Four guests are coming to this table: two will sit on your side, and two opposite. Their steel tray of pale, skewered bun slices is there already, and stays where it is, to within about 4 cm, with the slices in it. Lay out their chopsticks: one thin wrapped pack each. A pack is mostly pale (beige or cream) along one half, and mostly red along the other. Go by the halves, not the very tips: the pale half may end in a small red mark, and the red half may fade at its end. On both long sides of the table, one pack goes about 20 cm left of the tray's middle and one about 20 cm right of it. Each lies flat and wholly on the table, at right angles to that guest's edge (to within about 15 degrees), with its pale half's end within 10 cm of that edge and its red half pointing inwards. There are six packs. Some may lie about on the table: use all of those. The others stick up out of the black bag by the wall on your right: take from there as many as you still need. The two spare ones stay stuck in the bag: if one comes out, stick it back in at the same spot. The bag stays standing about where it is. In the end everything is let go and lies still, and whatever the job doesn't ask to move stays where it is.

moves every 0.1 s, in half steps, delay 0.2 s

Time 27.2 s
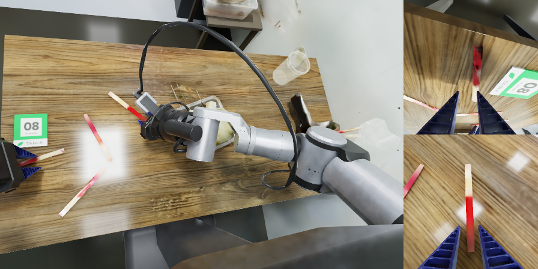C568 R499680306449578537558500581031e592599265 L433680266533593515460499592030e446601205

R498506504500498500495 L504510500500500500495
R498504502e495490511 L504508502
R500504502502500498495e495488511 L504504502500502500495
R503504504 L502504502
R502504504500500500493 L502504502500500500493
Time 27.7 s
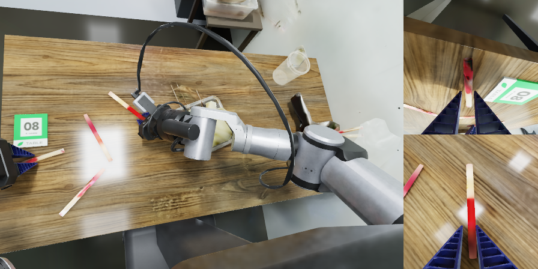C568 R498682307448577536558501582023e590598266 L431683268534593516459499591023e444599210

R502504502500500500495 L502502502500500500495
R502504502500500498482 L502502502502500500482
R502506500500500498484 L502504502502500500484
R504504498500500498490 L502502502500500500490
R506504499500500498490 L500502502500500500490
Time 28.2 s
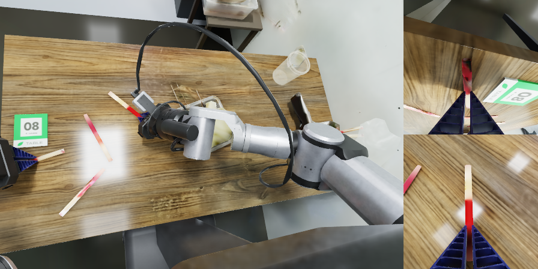C568 R498682308448577537558500582011e589597267 L431683268534593516459499591010e445599210

R504504498498500500490 L500502502500500500490
R504504498e501494506
R504462498 L500460500
R504422500 L502418500
R492434503 L496440503
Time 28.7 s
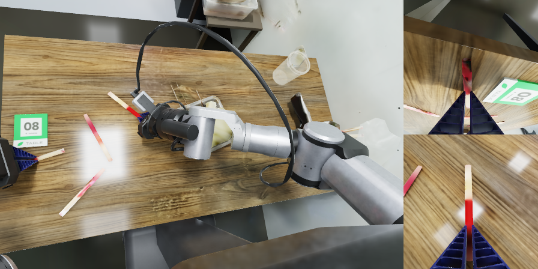C568 R498681307448578536558501582010e589596267 L432682268535592515459500591010e444599210

R492474501 L496482503e489490489
R500496502 Le493494495
R500498504
hold
R500496502
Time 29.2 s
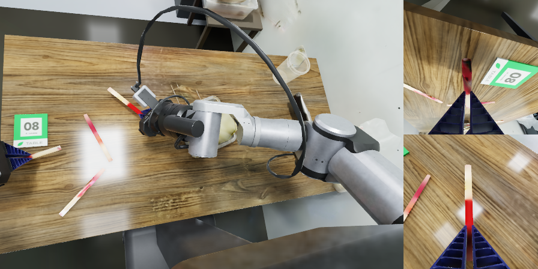C568 R498672307448578536558501582010e592594271 L431673268534593516459499591010e442597206

hold
hold
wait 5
R518490520500506500490 L518486514496492503490
R535482541500510498490 L537472529491484505490
R545478548500512498490 L548466536493484505490
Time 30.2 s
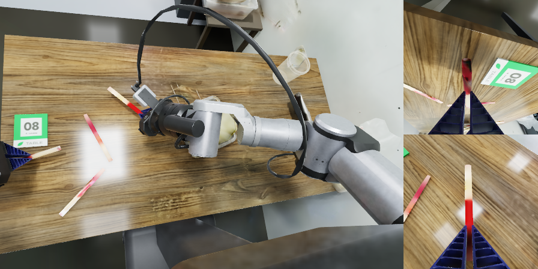C568 R498672307448578536558500582010e593593271 L431673268534593516459499591010e442597206

R541476543500512500490 L546466534493482505490
R543476541500512502490 L546468536493482505490e493494505
R546476540500512502490 L546468538493482505490e487488510
R550480536498512500490 L544470534491484507490
R550482534498512500490 L546470536493484507490
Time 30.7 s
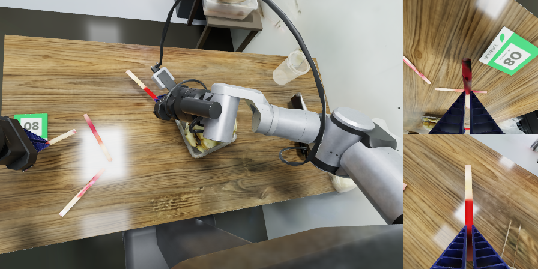C568 R509666319453578542566500575010e600590274 L442666276528595514442505582010e444599206

R552480533500512500490 L550470540495482507490
R555482531498512500490 L550472538493480507490e492488531
R557486525498512500490 L550474540495480505490e488482533
R559486525500512500490 L546478538495480507490
R560490519498512500490 L548480540495480507490
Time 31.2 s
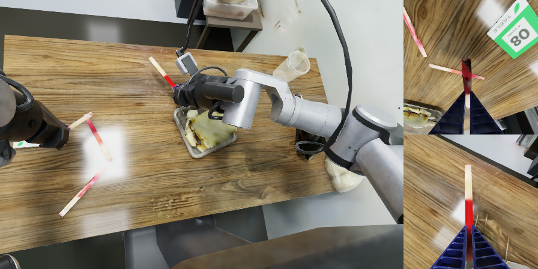C568 R524661329458578546575500566010e610586276 L455658286519598511426507567010e444598214

R562492518498512500490 L553482543497480506490e504490547
R563494516498512500490e538504484 L551486542499478506490e500484546
R563496514498514500490e538506482 L548488540497480508490
R563498514500514500490 L549492544499480506490
R565500514500512498490 L549496546500478504490
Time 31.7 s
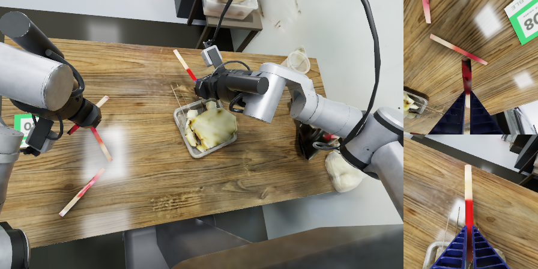C568 R541658335464579550582501557010e621584274 L468654296511599510413505549010e446596225

R565504510498514500490 L547504544500478504490e518488549
R565504510498514500490 L547506548502478504490e515484546
R565508510500514500490 L539512547503478504490
R563512510500514500490 L541516547506478501490
R566518508500514500490 L539520547506480501490
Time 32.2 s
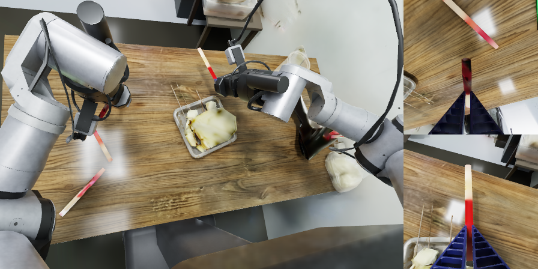C568 R558658339472579555589500546010e630583271 L480654308505599512404501529010e453596237

R565518510500514500490 L536524549508480501490
R566522508500514500490 L534528548510480499490e532502522
R563524510500516500490e519516472 L533532544508482497490e530502520
R564530508500516500490e515518472 L527534546510482497490
R562532505500516502490 L527536546510482497490
